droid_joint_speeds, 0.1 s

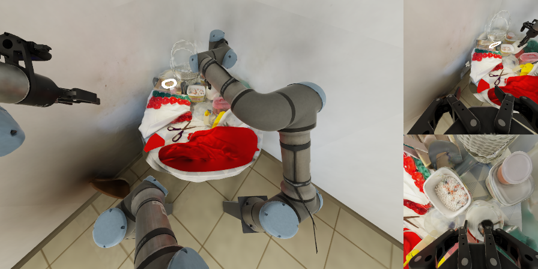R joints -67 -136 -53 -81 90 -25, 782 -113 132, 0 0 -100, 75 -67 0, 35. L joints -45 -54 -109 -85 69 42, 380 365 430, 50 -1 -86, -1 -100 0, 87. Camera 78 -5 762, 46 -4 -89, -3 -100 3

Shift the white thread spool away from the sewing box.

[0.00, 0.01, -0.02, 0.01, 0.00, 0.00, 0.43, 0.00, 0.00, 0.00, 0.00, 0.00, 0.00, 0.00]
